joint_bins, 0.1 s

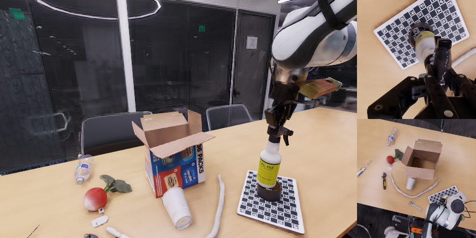R joints -21 -22 12 -145 2 132 -18, 439 -78 298, 11 -8 -99, -11 99 -9, 23. Camera 70 440 512, 88 -38 -30, -40 -92 -2

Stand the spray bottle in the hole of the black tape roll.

128 127 127 127 128 130 127 0
